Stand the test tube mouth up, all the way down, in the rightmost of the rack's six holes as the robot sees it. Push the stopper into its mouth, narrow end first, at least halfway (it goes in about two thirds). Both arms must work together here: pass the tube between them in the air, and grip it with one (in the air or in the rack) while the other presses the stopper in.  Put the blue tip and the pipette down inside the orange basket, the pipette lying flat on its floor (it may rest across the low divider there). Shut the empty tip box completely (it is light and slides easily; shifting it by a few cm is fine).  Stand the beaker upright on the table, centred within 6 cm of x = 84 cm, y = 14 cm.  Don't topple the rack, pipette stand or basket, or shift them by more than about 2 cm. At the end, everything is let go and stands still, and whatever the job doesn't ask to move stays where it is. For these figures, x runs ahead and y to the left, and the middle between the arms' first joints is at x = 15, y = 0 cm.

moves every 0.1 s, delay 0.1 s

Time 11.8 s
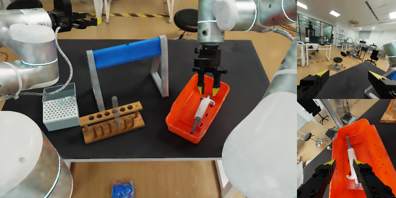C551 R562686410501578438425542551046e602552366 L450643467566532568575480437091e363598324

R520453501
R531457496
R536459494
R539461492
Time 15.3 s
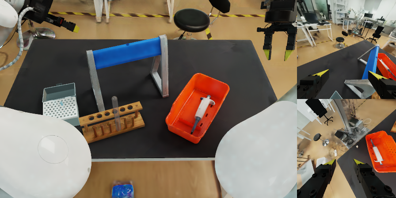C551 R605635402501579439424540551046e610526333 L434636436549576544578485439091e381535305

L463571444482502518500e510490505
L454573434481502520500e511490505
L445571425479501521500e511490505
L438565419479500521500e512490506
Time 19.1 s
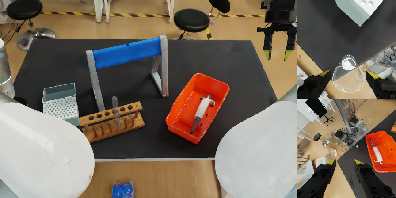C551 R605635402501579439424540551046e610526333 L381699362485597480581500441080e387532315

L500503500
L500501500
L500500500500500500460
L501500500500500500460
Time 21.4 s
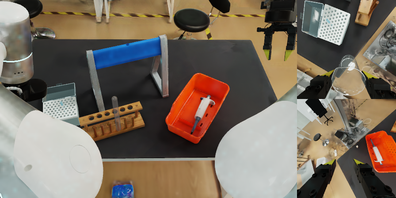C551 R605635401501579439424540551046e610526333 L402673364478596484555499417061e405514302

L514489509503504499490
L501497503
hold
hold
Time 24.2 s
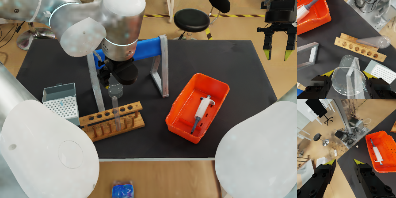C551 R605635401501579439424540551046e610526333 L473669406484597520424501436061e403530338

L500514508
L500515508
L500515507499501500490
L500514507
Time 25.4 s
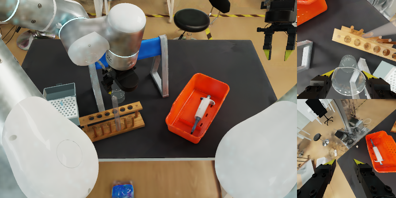C551 R605635401501579439424540551046e610526333 L474685412484597521421500438061e407539351

L499514501
L499509501
L499509500
L500509501
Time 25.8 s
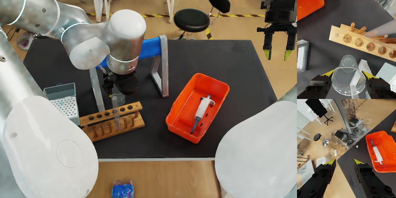C551 R605635401501579439424540551046e610526333 L474689412484597520421500438061e409541354

L500510500
L500510500
L499509500
L499508500
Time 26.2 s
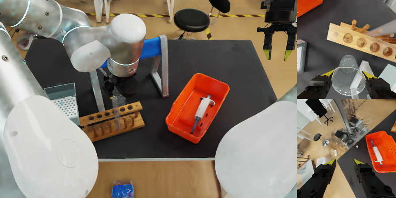C551 R605635401501579439424540551046e610526333 L474693412484597520421500438061e410543356

L499507500
L499506500
L499506500
L499505501
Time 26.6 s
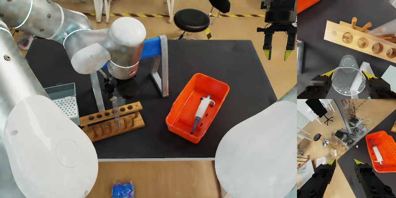C551 R605635401501579439424540551046e610526333 L474695412484597520421500438061e411544358

L500505501
L500505500
L500505500
L499505500
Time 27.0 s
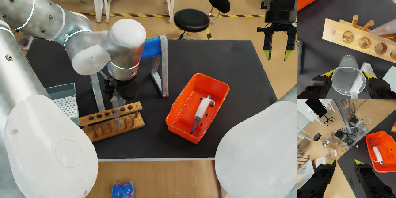C551 R605635401501579439424540551046e610526333 L474697412484597520421500438061e411545359

L499505500
L499505500
L499505500
L499505501
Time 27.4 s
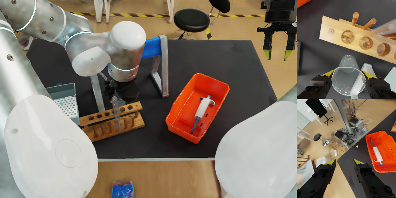C551 R605635401501579439424540551046e610526333 L474698412484597520421500438061e412546360

L499505500
L500503500
hold
hold
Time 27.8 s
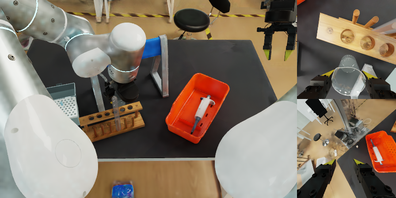C551 R605635401501579439424540551046e610526333 L474700412484597520421500438061e412546360

hold
L499500500500501499514
L500500500500501500513
L498501500500500500512
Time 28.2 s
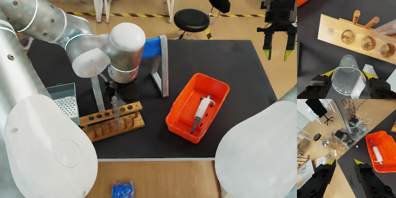C551 R605635401501579439424540551046e610526333 L474700413484597520421500439067e412546360

hold
hold
hold
hold
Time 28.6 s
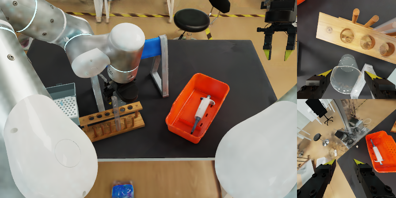C551 R605635401501579439424540551046e610526333 L473700413484597520421500439073e412546360

L500485500
L500470500
L502457501501499500474
L502453501501499500474
L493453492502497500473
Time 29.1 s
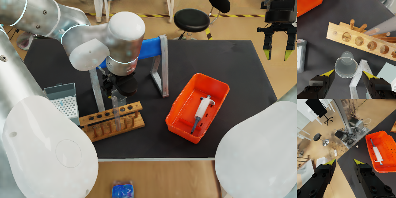C551 R605635401501579439424540551046e610526333 L473689412483597520421499438057e408540353

L482456485503494501486
L473460476502491503493
L471462474503490504500
L470462473503490504500
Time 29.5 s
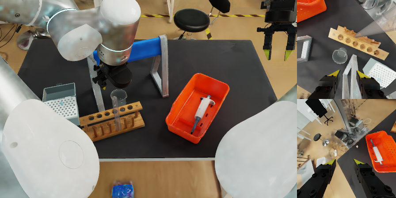C551 R605635401501579439424540551046e610526333 L465673407479595521428499431037e404530338

L469463472503490504500e486478444
L468463472504490503500e485483441
L470463473504490503500
L469463472503489504500
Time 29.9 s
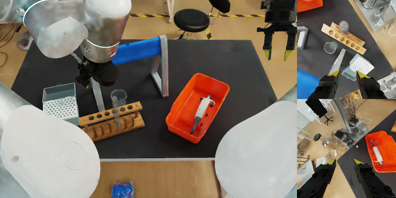C551 R605635401501579439424540551046e610526333 L452659396471593521438498422037e400521317

L469463473503489504500e494490436
L482476484503494502500e492498459
L496490495
L501498498
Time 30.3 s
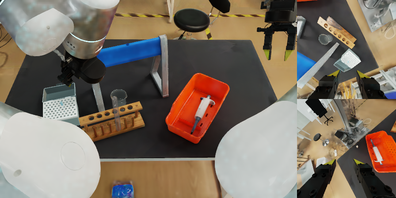C551 R605635401501579439424540551046e610526333 L443649388465591520447498415037e398518298

hold
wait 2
L495507504500498500500e496504509
L480527517501492500500e487515529
L462555528501487501500e478530554
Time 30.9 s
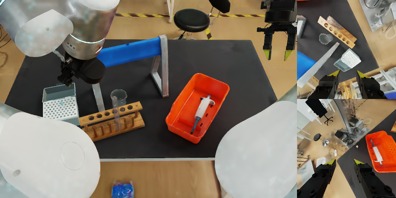C551 R605635401501579439424540551046e610526333 L442650390464591521449500414037e396520301

L450579532501485503500e477543571
L448589527501487505500e482549574
L455582519500491507500e490546565
L470557510499495506500e497532544
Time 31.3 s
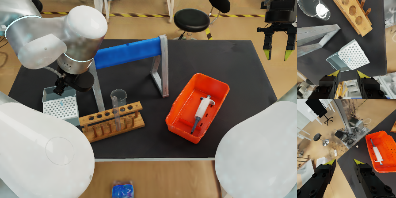C551 R605635401501579439424540551046e610526333 L423678401456588518466502406037e389534323

L487527504499498503500e501514521
L495508501
L498501500
hold
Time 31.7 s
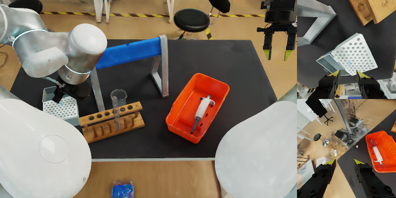C551 R605635401501579439424540551046e610526333 L418688403452587516469500405037e388541332

hold
L499503500500500500485
L499506500500500500485
L500507499500500500491
L500507499
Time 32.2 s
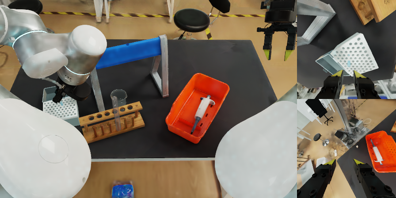C551 R605635401501579439424540551046e610526333 L418689403452586516469500405022e388541333

L501506499
L500506500
L500505500
L500505500
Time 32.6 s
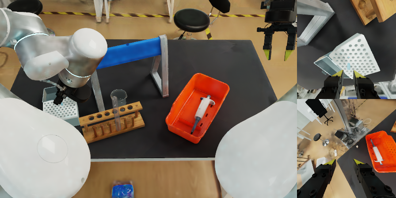C551 R605635401501579439424540551046e610526333 L418692403452586516469500405022e388543335

L500504499
L500505499
L500505499
L500505500
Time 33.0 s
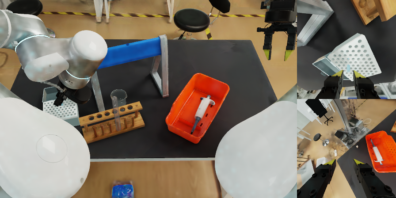C551 R605635401501579439424540551046e610526333 L418693402452586516469500405022e388544336

L501504500
L500504500
L500505499
L500504499
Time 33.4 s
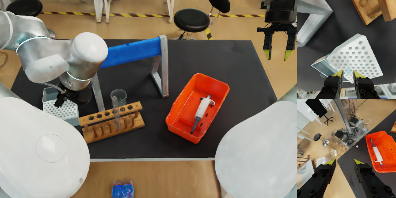C551 R605635401501579439424540551046e610526333 L418695402452586516469500405022e388544337

L500502499499500500478
L500501500500500500478
L500501500500500500490
L501500500500500500492
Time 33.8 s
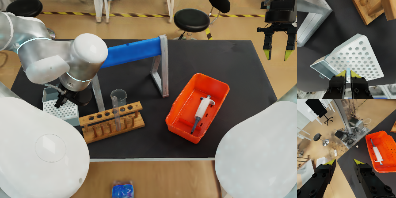C551 R605635401501579439424540551046e610526333 L418696402452586516469500405008e388545337

L501500500500500500492
L501500500500500500492
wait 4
L501493500
L500486500
L500475500
L500469500
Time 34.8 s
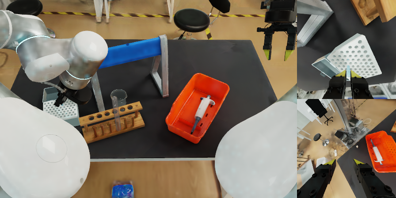C551 R605635401501579439424540551046e610526333 L418693402452587516469500405008e388543335

L501462501
L500458501
L513456494502495496492
L527457486503490492492
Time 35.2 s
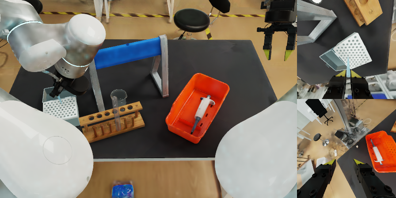C551 R605635401501579439424540551046e610526333 L419679401453587514470500405008e388535325

L537459480504488489492
L539461478504487489492
L539462476504487489492
L540462477504487489492
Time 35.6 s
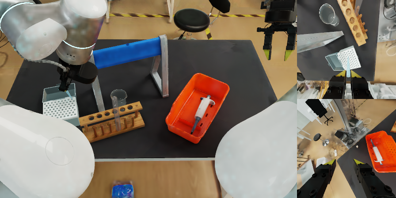C551 R605635401501579439424540551046e610526333 L433664393464593510490507401008e387530312

L523476486502493493492
L507490496
hold
hold
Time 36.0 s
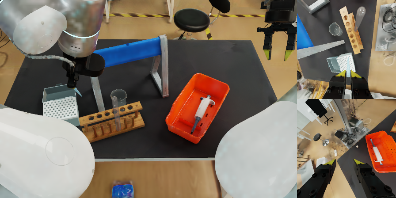C551 R605635401501579439424540551046e610526333 L441656389471595510499510400008e386529305

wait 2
L502500501e500500502
L507503504502498499492e500502508
L514506509503496498492e500505517
L522509514504495497493e500508526
L530512518505494496492e501511534
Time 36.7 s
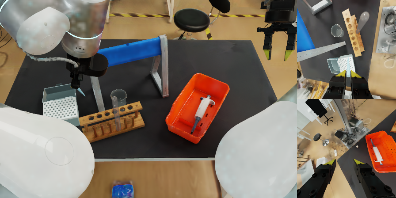C551 R605635401501579439424540551046e610526333 L444658390472595511504513401008e386530309

L538515520505493494492e502515540
L546516521506492493492e504518545
L552517521506491492492e507521549
L560518519505491490492e510523552
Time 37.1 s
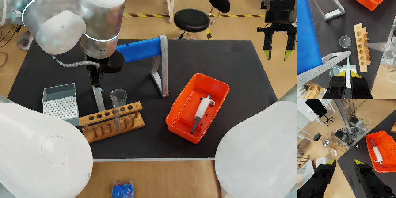C551 R605635401501579439424540551046e610526333 L459663398478596516519520404008e387536324

L566519517505490489492e514526553
L571519514505489488493e517528553
L576517510504489487492e521530552
L577515506503489486493e524530550
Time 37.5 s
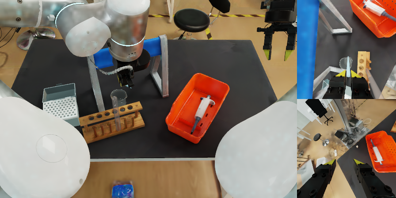C551 R605635401501579439424540551046e610526333 L484670404491597521540523411008e392546343

L578513503502489486492e527530546
L577511498501490487492e529530543
L575508495500491487492e530529539
L571505492499491487492e529527534
